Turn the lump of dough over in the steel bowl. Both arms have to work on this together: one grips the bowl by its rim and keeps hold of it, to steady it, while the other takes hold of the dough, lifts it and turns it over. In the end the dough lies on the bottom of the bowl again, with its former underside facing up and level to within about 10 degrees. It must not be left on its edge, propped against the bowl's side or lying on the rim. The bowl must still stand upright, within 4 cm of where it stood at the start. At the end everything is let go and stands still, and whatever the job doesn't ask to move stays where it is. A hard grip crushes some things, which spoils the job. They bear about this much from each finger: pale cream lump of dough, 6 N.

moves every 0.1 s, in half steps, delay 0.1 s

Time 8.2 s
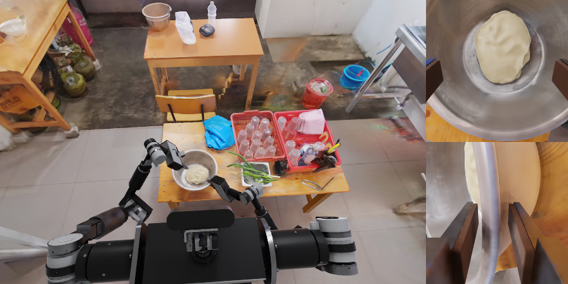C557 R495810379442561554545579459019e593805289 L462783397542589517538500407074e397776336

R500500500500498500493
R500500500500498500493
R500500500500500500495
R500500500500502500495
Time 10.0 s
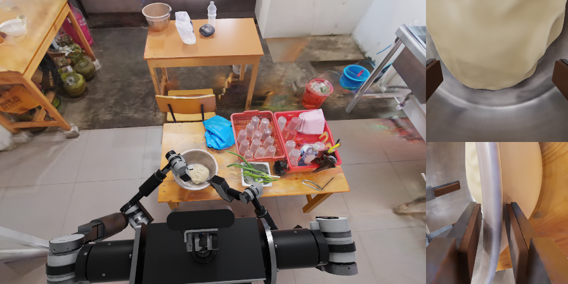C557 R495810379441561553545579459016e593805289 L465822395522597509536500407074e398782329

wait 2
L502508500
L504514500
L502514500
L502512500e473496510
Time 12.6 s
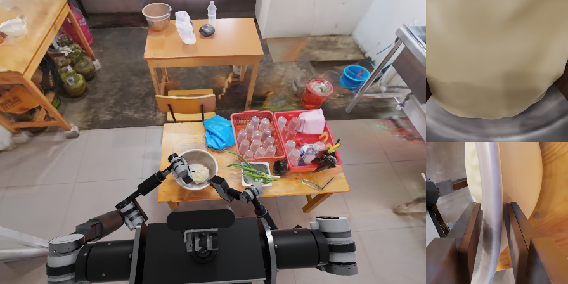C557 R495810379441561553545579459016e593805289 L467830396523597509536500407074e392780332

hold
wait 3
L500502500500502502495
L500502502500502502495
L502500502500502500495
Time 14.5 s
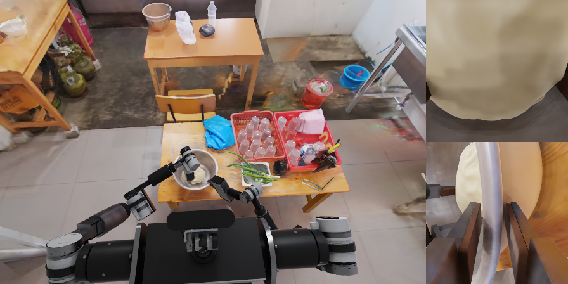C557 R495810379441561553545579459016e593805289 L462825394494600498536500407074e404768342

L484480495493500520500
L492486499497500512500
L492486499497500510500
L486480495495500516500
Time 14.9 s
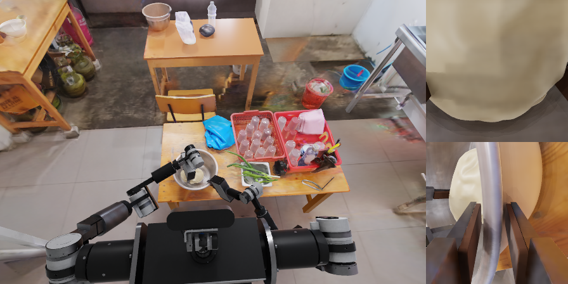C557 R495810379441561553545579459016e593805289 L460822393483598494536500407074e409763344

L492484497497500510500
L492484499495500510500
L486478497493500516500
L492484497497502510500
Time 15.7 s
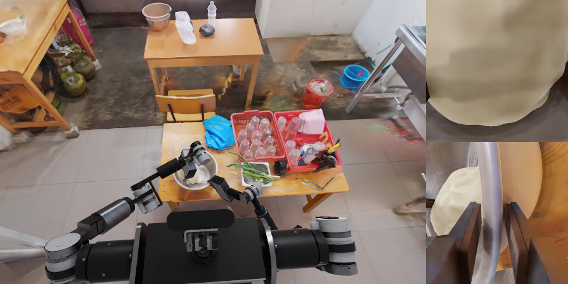C557 R495810379441561553545579459016e593805289 L455815391468594488536500407074e415756347

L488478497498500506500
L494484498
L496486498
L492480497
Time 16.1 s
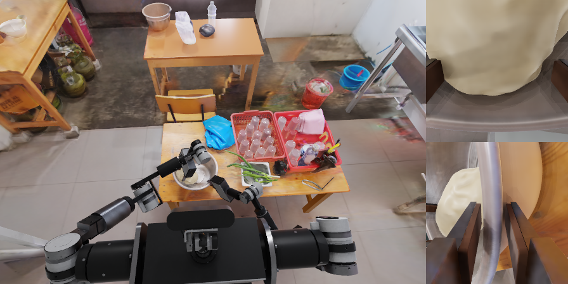C557 R495810379441561553545579459016e593805289 L453811391465593487536500407073e415754348

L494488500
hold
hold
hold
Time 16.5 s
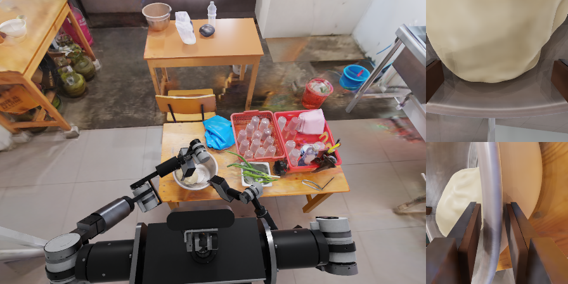C557 R495810379441561553545579459016e593805289 L452809390465593487536500407073e413755348

L502500502505500490500
L502500502507500478500
L500502500510498475500
L500502500510498473500
L500502500510500473500
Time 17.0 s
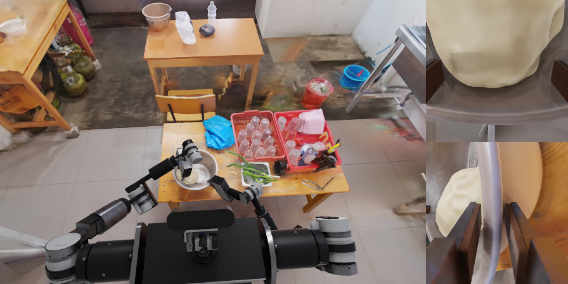C557 R495810379441561553545579459016e593805289 L453809391480598493536501407073e406761346

L498502500512500473500
L498502500512500473500
L500502500510500473500
L500502500510500473500
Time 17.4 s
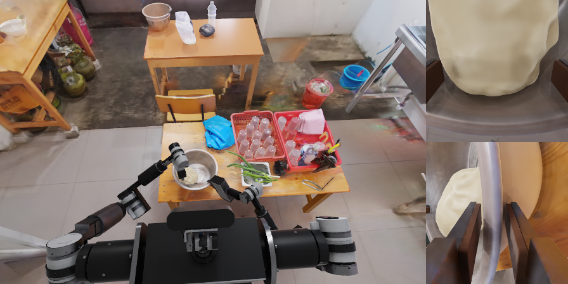C557 R495810379441561553545579459016e593805289 L454809391501600502536501407073e395770342

L498502500510498475500e445530476
L498502500505498486500e465514490
L496502498
hold
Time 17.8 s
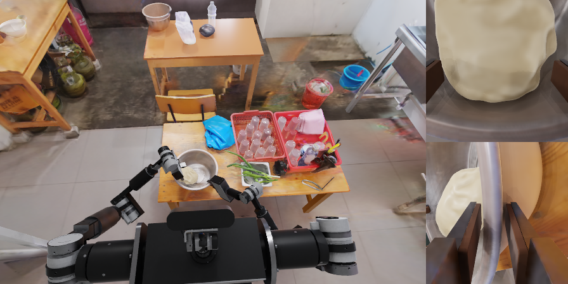C557 R495810379441561553545579459016e593805289 L454809391515599507537501407073e387775338

hold
hold
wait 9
L500500500500500500490
hold
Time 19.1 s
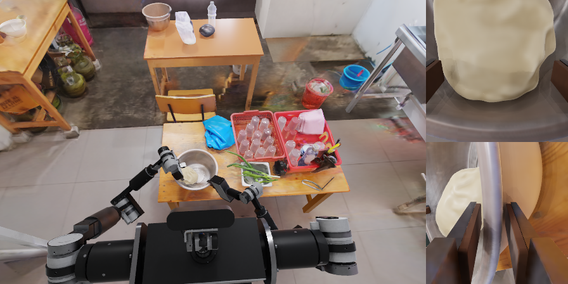C557 R495810379441561553545579459016e593805289 L454809391515599507537501407070e387775337

hold
hold
hold
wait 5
L500502500500502500511
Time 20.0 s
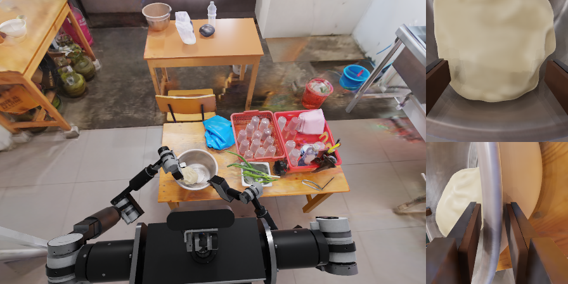C557 R495810379441561553545579459016e593805289 L454809391515599507537501407064e386775337

L498504498500504498511
L498508498
L500512500
L502512502
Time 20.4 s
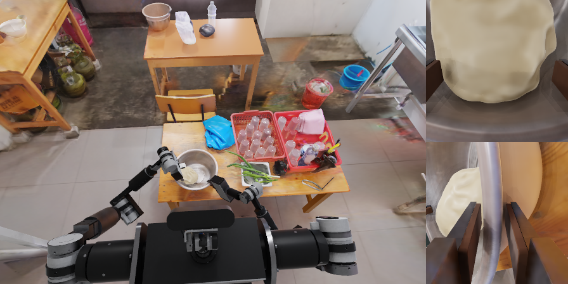C557 R495810379441561553545579459016e593805289 L453810391516598507536500407074e386776337

L502510500
L502508500
L502508500
L502508500
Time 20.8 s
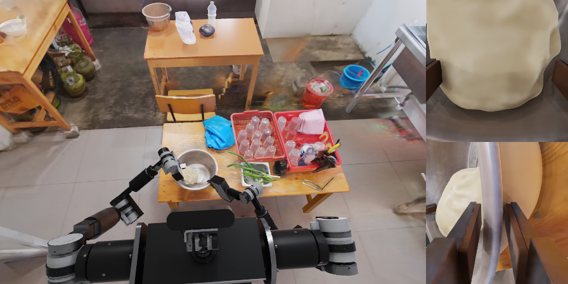C557 R495810379441561553545579459016e593805289 L454812391516598507536500407074e386777336

L500506500
L500506500
L502506500
L502506500
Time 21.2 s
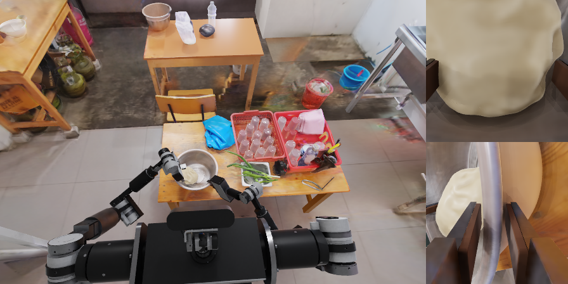C557 R495810379441561553545579459016e593805289 L454813391516598507536500407074e386777336

L500504500
L500504500
L500504500
L500506500
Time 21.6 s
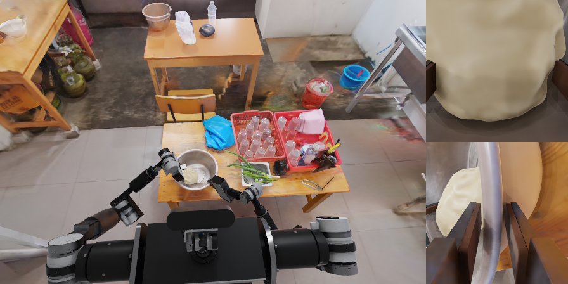C557 R495810379441561553545579459016e593805289 L454814391516598507536500407074e386777336

L502506502
L502504500
L500504500
L500506500
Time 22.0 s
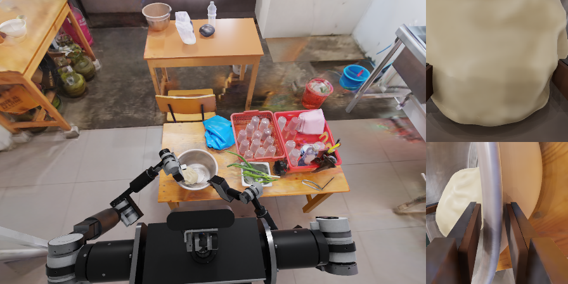C557 R495810379441561553545579459016e593805289 L454815391516598507536500407074e386777335

L502506500
hold
hold
hold
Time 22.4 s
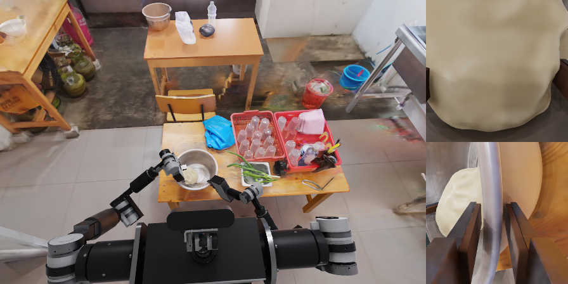C557 R495810379441561553545579459016e593805289 L454816391516598507536500407074e386778335

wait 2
L498500500500498502495
L498500500500498502495
L500500500500498500495
L500500500500500500495
L500500500500500500495
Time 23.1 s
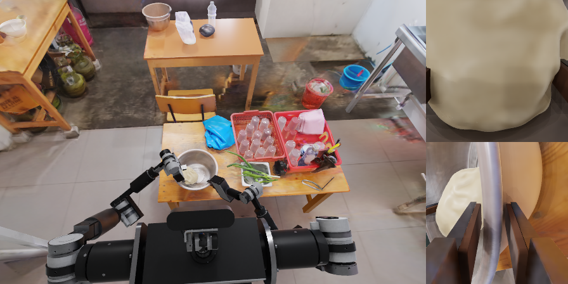C557 R495810379441561553545579459016e593805289 L454816391516599507536500407072e386778335

L500500500500500500508
hold
hold
hold
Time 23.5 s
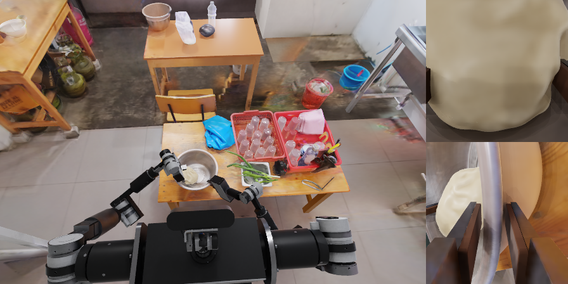C557 R495810379441561553545579459016e593805289 L454816391516599507536500407072e387777336

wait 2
L506494502495500510500
L512488505493500520500
L519482509490500523500
L521480509490500527500
L518484507493500520500
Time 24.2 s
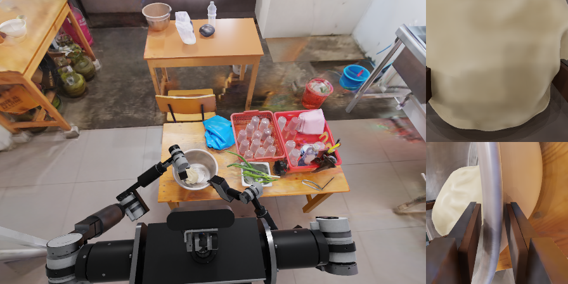C557 R495810379441561553545579459016e593805289 L457814392500600500537500407073e396770342

L518486507493500518500
L521486509493500522500
L519486509495502518500
L518488507495502514500
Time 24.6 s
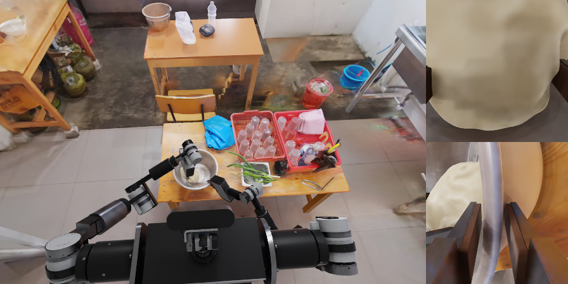C557 R495810379441561553545579459016e593805289 L460812394485599494537500407073e408759347

L520490507495500512500
L520490507495500510500
L518492507498500506500
L518492507
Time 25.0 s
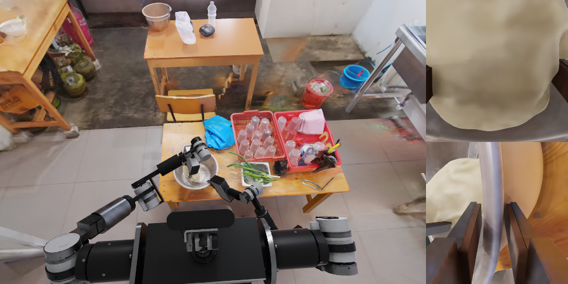C557 R495810379441561553545579459016e593805289 L464810395477597491537500407073e417751349

L516494505
L516494505
L510496505
L508498503
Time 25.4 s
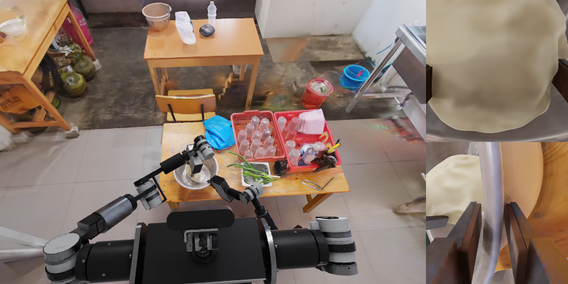C557 R495810379441561554545579459016e593805289 L467809396477597491537500407073e420748350

L510498503
L512498505502500498500
L510498505
L508498505
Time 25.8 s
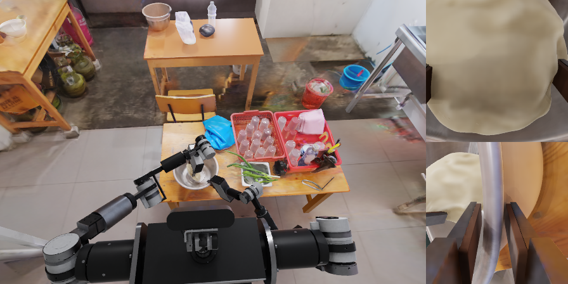C557 R495810379441561554545579459016e593805289 L469808397477597492536501407073e421745351

L508498505500500498500
L508498503
L506500502
L504500502500500498500
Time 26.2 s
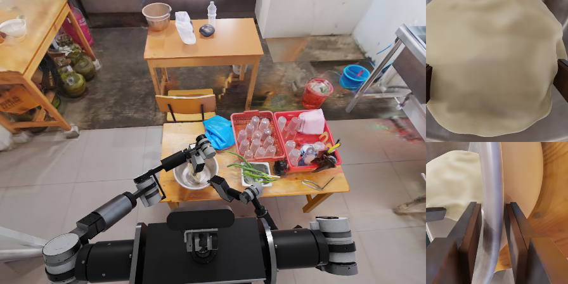C557 R495810379441561554545579459016e593805289 L470808398478597492536500407073e421743352

L504500502e500506498
L506500500
L506500500502500498500
L504500502e500506498
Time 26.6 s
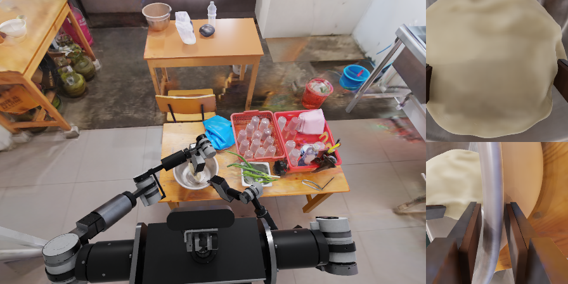C557 R495810379441561554545579459016e593805289 L471808398479598492536500407073e421742352

L504500502
L506500502
L506500502500500498500
L504500502
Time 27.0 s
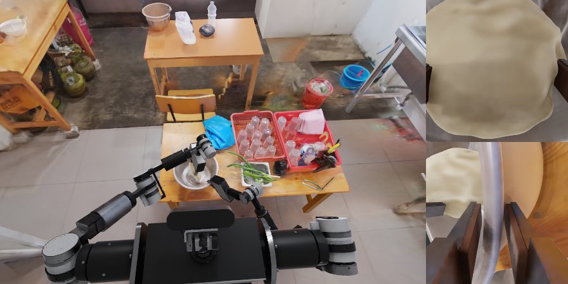C557 R495810379441561554545579459016e593805289 L472808398480598493536501407073e421741352

L504500500
L506500500500500498500
L506500502
hold
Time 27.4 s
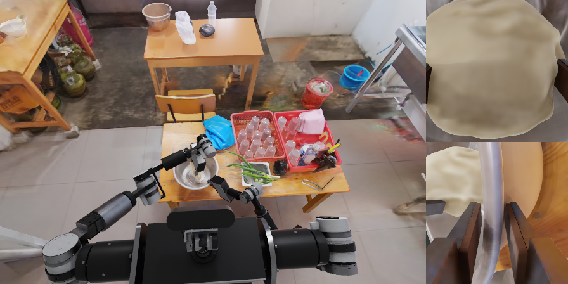C557 R495810379441561554545579459016e593805289 L473808399481598493536500407073e421741353

hold
hold
hold
L498496500
L498492498
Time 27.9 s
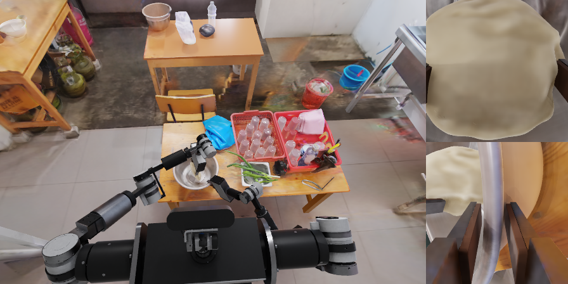C557 R495810379441561554545579459016e593805289 L473807399481598493536500407073e421741353

L496492498
L492492497e496518494
L482494495e486530493
L479500491
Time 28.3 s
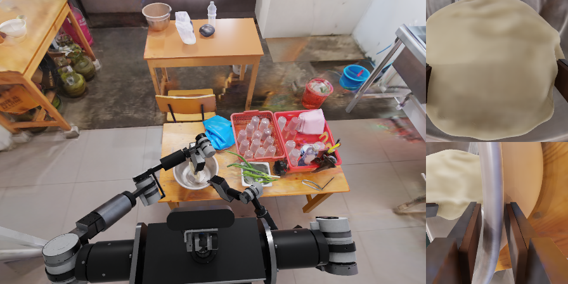C557 R495810379441561554545579459016e593805289 L471806398481598493536500407073e420742352

L484502495
L484500495
L479500491
L480502493
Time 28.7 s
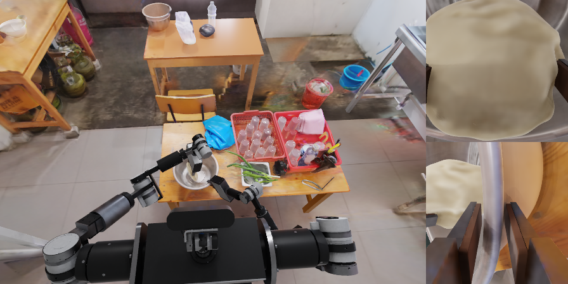C557 R495810379441561554545579459016e593805289 L468805397481598493536500407073e416746352

L478502493
L475500490e481528491
L478500493e485526491
L482502493
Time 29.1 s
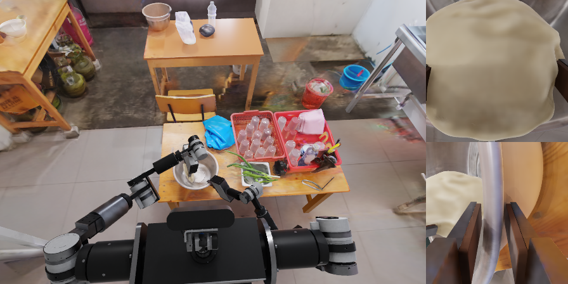C557 R495810379441561554545579459016e593805289 L463806395481598493536500407073e411751351

L478502493
L486502495
L490504497
L490506497
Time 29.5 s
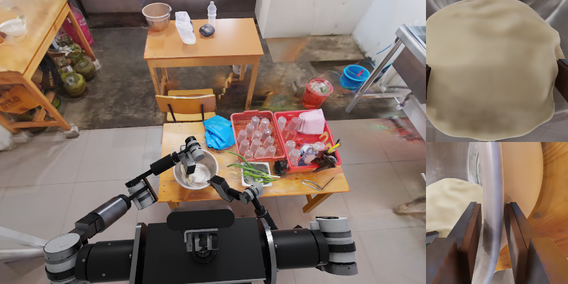C557 R495810379441561554545579459016e593805289 L459806394481598493536500407073e408754351

L492508497
L496510498
L506506502
L512500505
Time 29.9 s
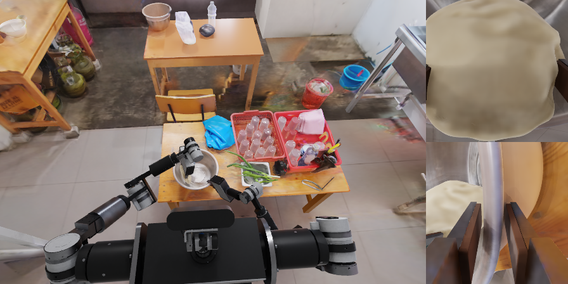C557 R495810379441561554545579459016e593805289 L458807393481598493536500407073e407755350

L510498503e514502495
L510500503e512504495
L512502503
L512500505
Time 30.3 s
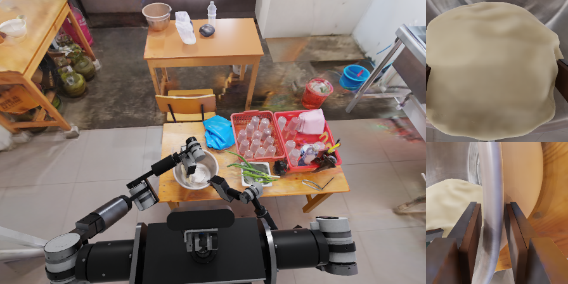C557 R495810379441561554545579459016e593805289 L460807394481598493536500407073e410754350

L510500505
L508500503
L506502500
L508502501
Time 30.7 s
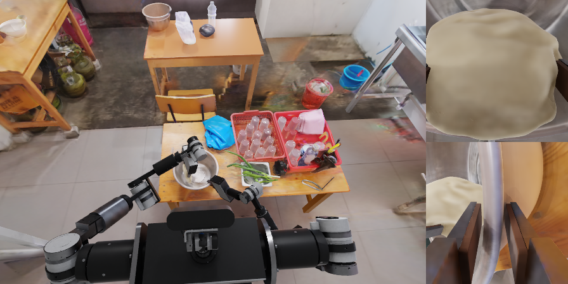C557 R495810379441561554545579459016e593805289 L462807395481598493536500407073e412753350

L508500503
L508500503
L506502500
L506502500
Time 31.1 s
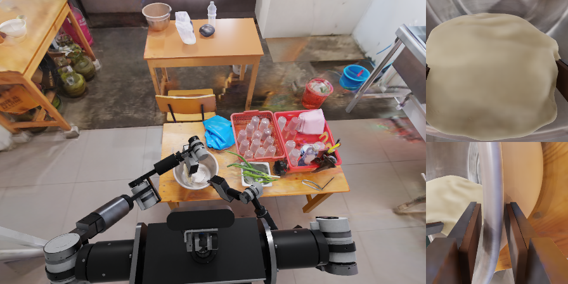C557 R495810379441561554545579459016e593805289 L463807396481598493536501407073e413752350

L506502500
L504500500500500498508
L504500500
L504502500
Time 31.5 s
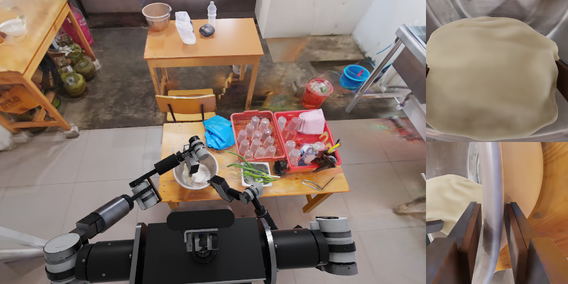C557 R495810379441561554545579459016e593805289 L464808396482598493536501407073e414752350

L504502500
L504502500
L506502500
L506502500
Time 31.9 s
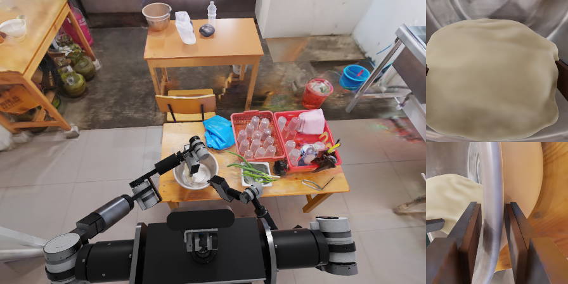C557 R495810379441561554545579459016e593805289 L465808396482598493536500407074e414751350

L506502500
L506502502
hold
hold
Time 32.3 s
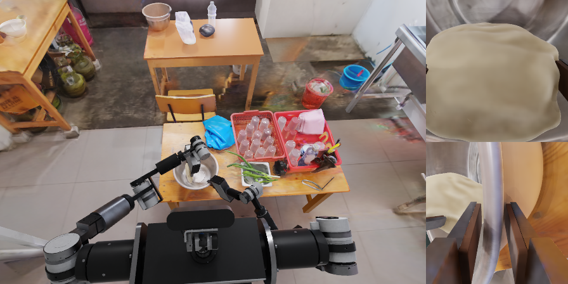C557 R495810379441561554545579459016e593805289 L466808397482598493536500407074e415751350

hold
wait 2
L508500503
L518500505502500496500
L524502508502500494500
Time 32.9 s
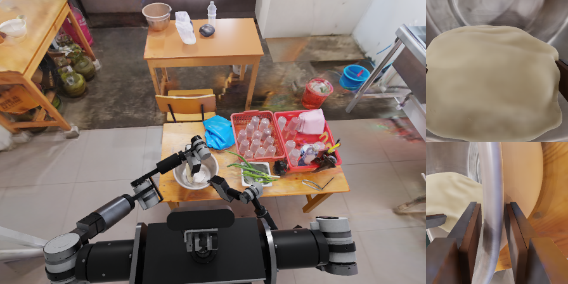C557 R495810379441561554545579459016e593805289 L467808397483598494536500407073e416750350

L525504510502500494500
L516502507
L516504507
L523508510502500498500
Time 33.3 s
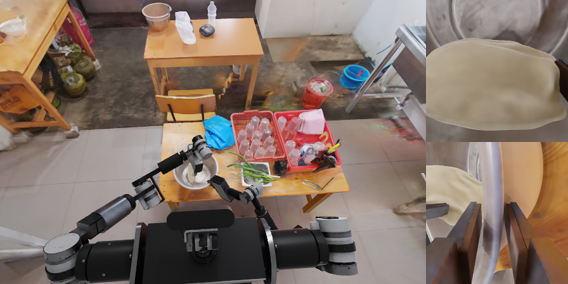C557 R495810379441561554545579459016e593805289 L472809399486599495536500407073e418749350

L516504507
L514506505
L522510507
L514506507
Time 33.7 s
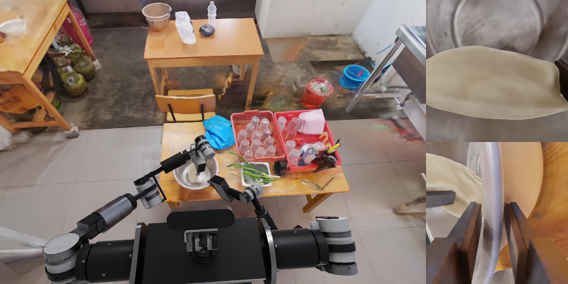C557 R495810379441561554545579459016e593805289 L476811400487599496536501407074e421745351

L511506509500500500500
L517512509
L510508507
L507508509502498498500e504480506
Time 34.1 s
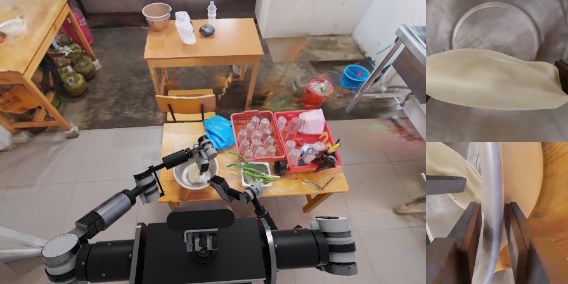C557 R495810379441561554545579459016e593805289 L480813401488599495536500407074e422737354

L511512509e502498500
L510512507
L510514505500500500500
L508516503
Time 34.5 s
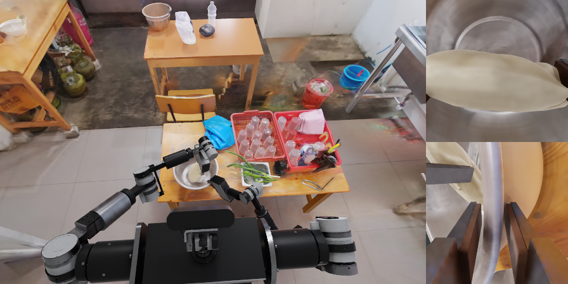C557 R495810379441561554545579459016e593805289 L482815403491600497537501407074e422736354

L504516502500500502500
L504514504500500502500
L502508502
L502508502498500502500
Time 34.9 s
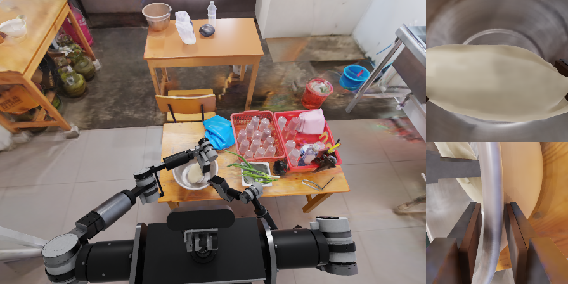C557 R495810379441561553545579460016e593805289 L483818403492600498536501407074e422737353

L502512502
L502512502498500502500
L502510502
L500508502500500502500
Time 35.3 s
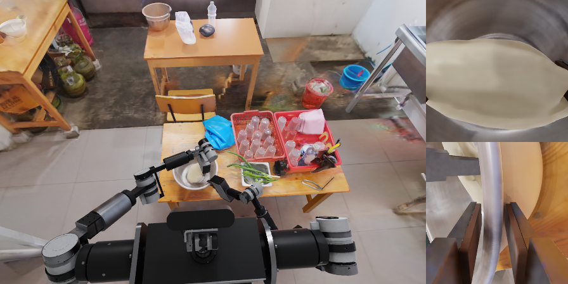C557 R495810379441561553545579460016e593805289 L484820403493600498536501407074e422738353

L500508502
L502508502498500500500
L502506500
L500504500
